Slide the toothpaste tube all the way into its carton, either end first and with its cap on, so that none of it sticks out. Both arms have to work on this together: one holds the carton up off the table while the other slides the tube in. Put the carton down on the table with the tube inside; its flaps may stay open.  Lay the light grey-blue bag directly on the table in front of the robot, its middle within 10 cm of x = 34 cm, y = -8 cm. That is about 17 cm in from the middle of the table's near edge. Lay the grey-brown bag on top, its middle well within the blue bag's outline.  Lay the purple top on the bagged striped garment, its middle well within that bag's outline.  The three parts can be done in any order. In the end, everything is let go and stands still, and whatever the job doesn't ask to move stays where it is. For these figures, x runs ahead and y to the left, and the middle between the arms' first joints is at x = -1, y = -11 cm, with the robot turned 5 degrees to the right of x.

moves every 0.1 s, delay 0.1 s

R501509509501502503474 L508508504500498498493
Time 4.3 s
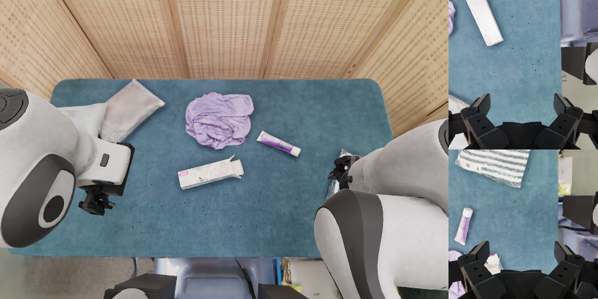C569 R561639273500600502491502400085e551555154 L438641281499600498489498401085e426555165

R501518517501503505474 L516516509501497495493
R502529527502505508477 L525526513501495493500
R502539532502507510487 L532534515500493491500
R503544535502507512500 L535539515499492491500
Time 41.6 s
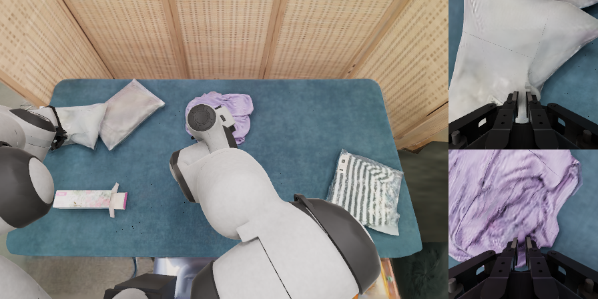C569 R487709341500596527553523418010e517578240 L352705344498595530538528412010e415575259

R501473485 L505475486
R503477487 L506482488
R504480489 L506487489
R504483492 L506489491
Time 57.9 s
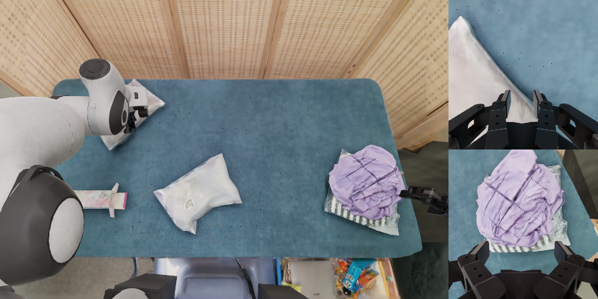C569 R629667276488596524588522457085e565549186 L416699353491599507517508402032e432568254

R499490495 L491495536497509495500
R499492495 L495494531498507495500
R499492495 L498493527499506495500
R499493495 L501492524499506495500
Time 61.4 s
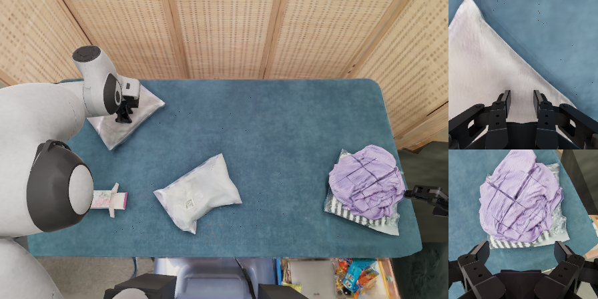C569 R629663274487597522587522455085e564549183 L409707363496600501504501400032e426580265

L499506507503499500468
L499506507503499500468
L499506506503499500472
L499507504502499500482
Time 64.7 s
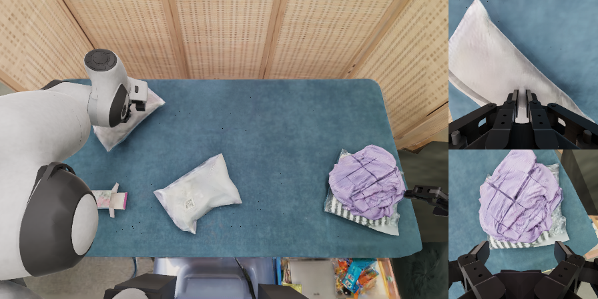C569 R629663274488597523587522455085e564549183 L414688358485599509505509401010e434567252

L534436481484506478490
L546443475486508479490
L551462473490509484490
L552477473494510488490
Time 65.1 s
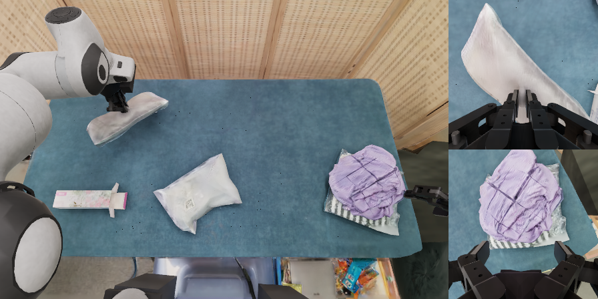C569 R629663274488597523587522455085e564549183 L423669350502600493501493400010e430561245

L549488473497510491490
L538495477498508492490
L538497475499507494490
L538496473500508494490
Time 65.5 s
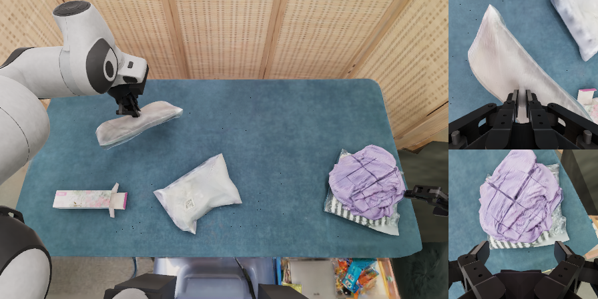C569 R629663275488597523587522455085e564549183 L434667343505599489494489401010e432558239

L542495470500508495490
L536495476501507495490
L537494475502507495490
L537494475502507496490
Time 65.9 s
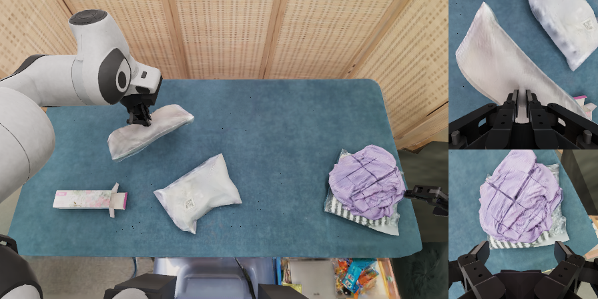C569 R629663275488597523587522455085e564549183 L443666335505599487487487402010e433555234

L541495473502507496490
L535496479503506496490
L536499477503506496490
L536501476503505496490
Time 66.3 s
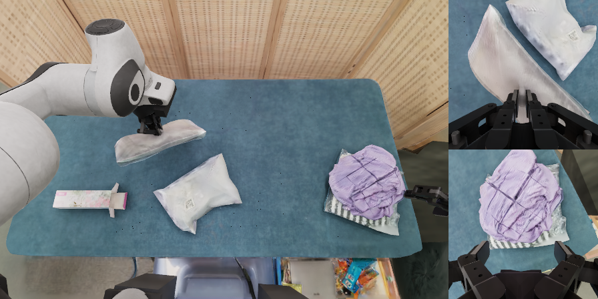C569 R629663275488597523587522455085e564549183 L453665327505599486480487403010e434553228

L538503473503505497490
L537511470504503497490
L534517468504501497490
L528520470504500498490
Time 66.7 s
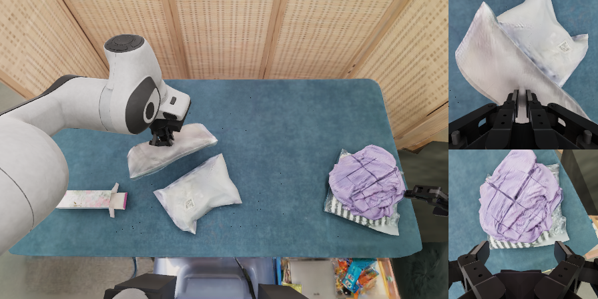C569 R629663275487597523587522455085e564549183 L463669317504599487475488404010e435551222

L526520468506499499490
L526518467507499499490
L525514469508499500490
L525513467509500501490
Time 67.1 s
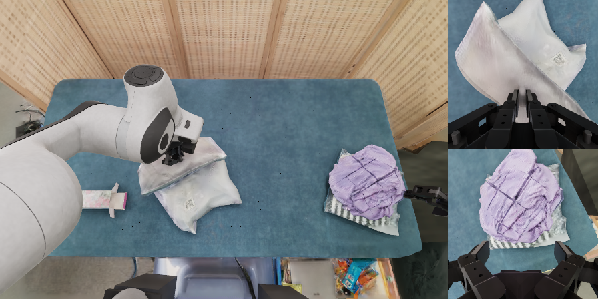C569 R629663275487597523587522455085e564549183 L469675308503599489476490403010e435550218

L525513466510500502490
L523512469509500502490
L522516469509500502490
L522519470510500502490
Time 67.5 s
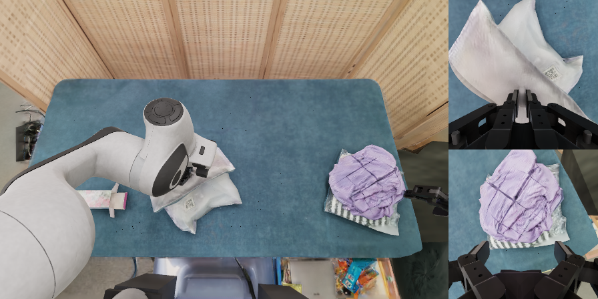C569 R629663275487597523587522455085e564549183 L475680297499600496476496403010e436549212

L520519473509500502490
L520522474509500502490
L519522477508500502490
L517521481507500501490
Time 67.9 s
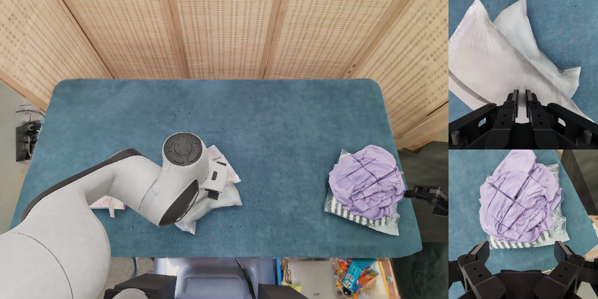C569 R629663275487597523587522455085e564549183 L479687289495600503476502403010e437549210

L516519485506500500490
L513514492505500499490
L513512495504500499490
L513511496503500499490
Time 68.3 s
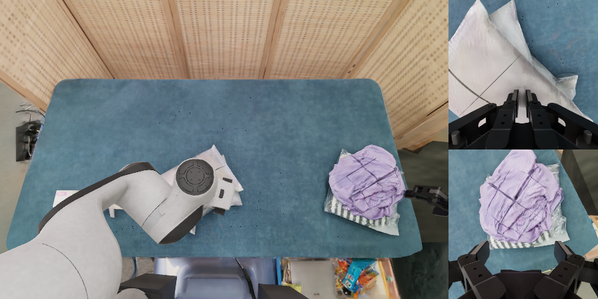C569 R629663275487597523587522455085e564549183 L481691284493599508476506403010e438549210

L513512496
L513512496502500499490
L513513496
L513512496
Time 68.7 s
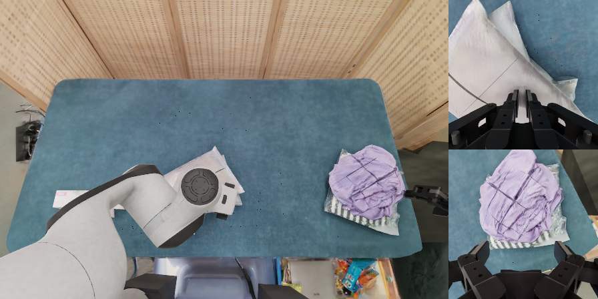C569 R629663275487597523587522455085e564549183 L482693282491599510475508403010e439549211

L513512496502500498490
L513511497
L512509498
L511507500
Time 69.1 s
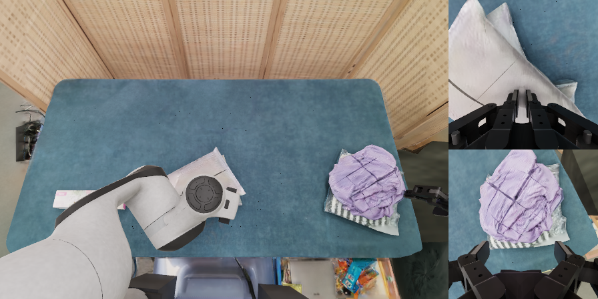C569 R629663275487597523587522455085e564549183 L483695281491599512475509404010e440549212

L510506501
L510505501
L510505501
L509505501
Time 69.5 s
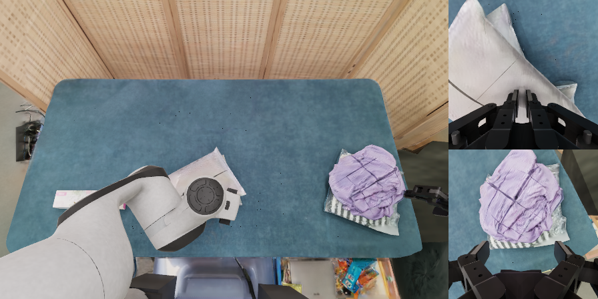C569 R629663275487597523587522455085e564549183 L484695281491599512475510404010e440549213

L508505501
L505504502
L503502502
L502501502
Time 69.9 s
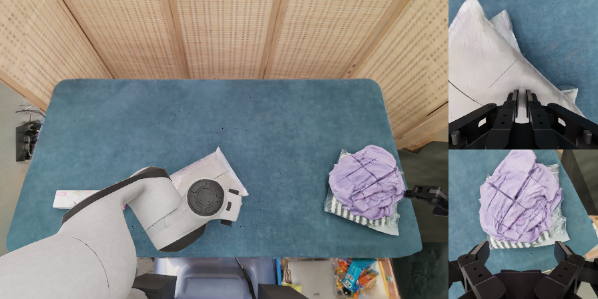C569 R629663275487597523587522455085e564549183 L485696280493599512476510404010e440550214

L502501502
L502501502
L502500502
hold
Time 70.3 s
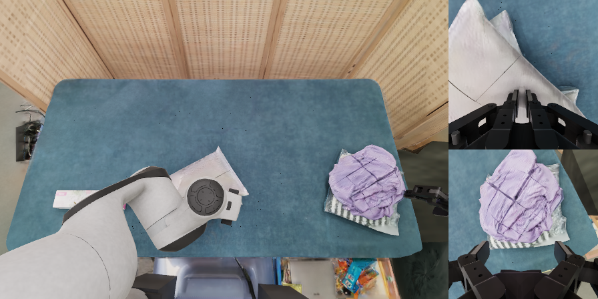C569 R629663275487597523587522455085e564549183 L486696281493599512476510404010e441550214

hold
hold
hold
hold
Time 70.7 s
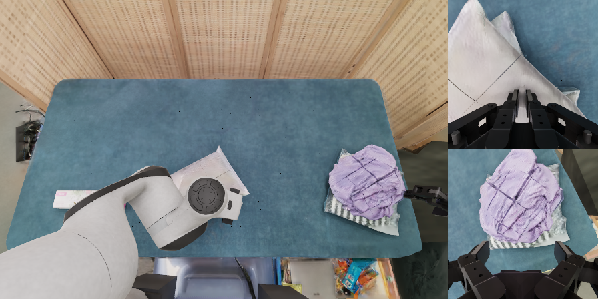C569 R629663275487597523587522455085e564549183 L486696281493599512476510404010e441550215

hold
L499500499499500501526
L499500499499500501526
L499500499499500501524
L498499500500500501515
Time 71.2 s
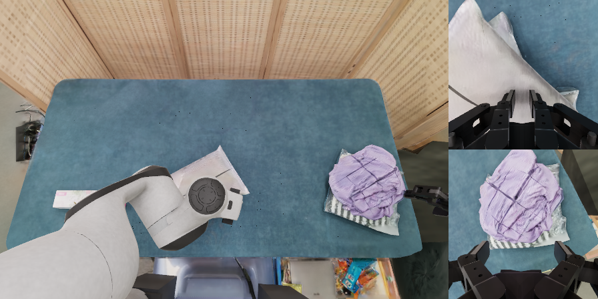C569 R629663275487597523587522455085e564549183 L486697281493599512475510404031e441550215

L498486501500500500505
L498473501
L498451500
L498431499
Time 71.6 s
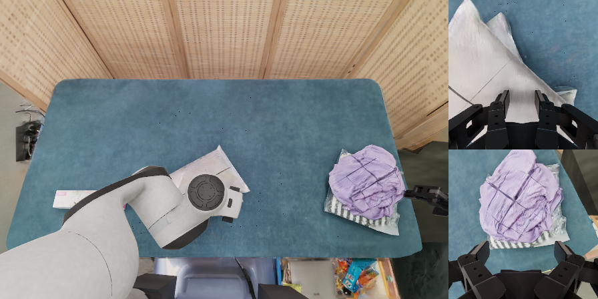C569 R629663275487597523587522455085e564549183 L487694281494599510477508403036e440549211

L498417497503501501540
L496410496503502501540
L494420495503502501540
L492432494502501500536
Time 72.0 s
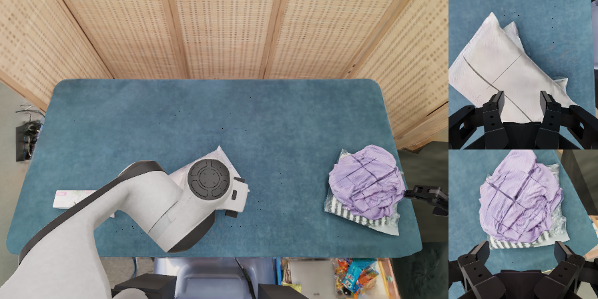C569 R629663275487597523587522455085e564549183 L488672282492599511476509403058e434548196

L492457493501501500527
L493476493500501499518
L494490494500501500508
L495496495
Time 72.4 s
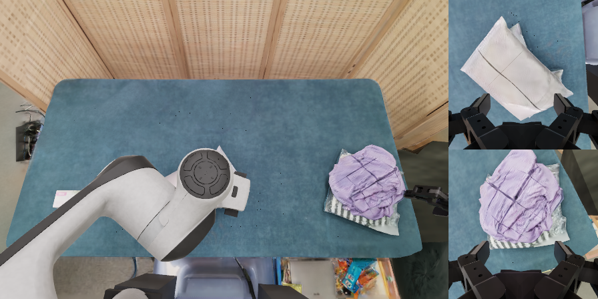C569 R629663275487597523587522455085e564549183 L487662282492599512476510403085e430549187

L495497495
L495497495
L495496496
L496496497
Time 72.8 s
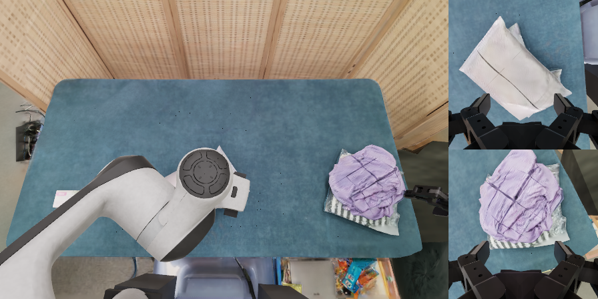C569 R629663275487597523587522455085e564549183 L487662282492599511475509403085e429549187

L496497497
L497498497
L498500498
hold
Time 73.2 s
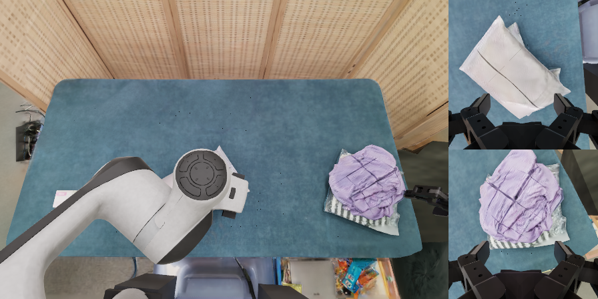C569 R629663275487597523587522455085e564549183 L486661281492599512475510404085e428549185

hold
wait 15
L501500502
L501499502
hold
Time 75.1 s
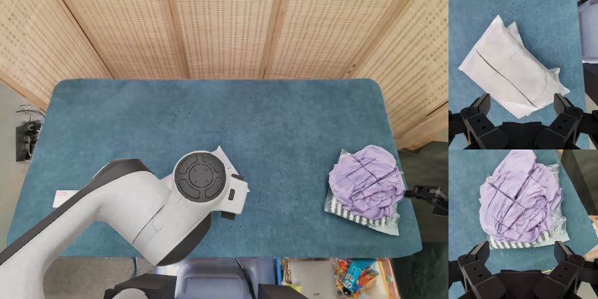C569 R629663275487597523587522455085e564549183 L486661281492599512475510404085e428549185

done
